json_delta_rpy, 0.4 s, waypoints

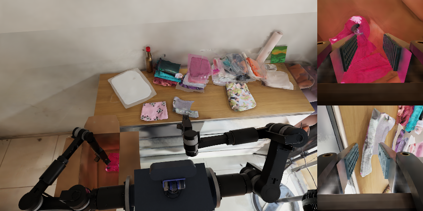R 417 -142 372, 79 -10 -60, 59 -8 80, 31. L 270 419 80, -18 -4 -98, 68 71 -15, 39. Camera -86 49 1345, 54 -3 -84, -9 -100 -2

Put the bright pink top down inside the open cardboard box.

{"right": {"grip": 0.40}, "left": {"position": {"x": -0.5, "y": 0.4, "z": -15.0}, "rotation": {"roll": -0.1, "pitch": 0.0, "yaw": -0.8}, "grip": 0.50}}
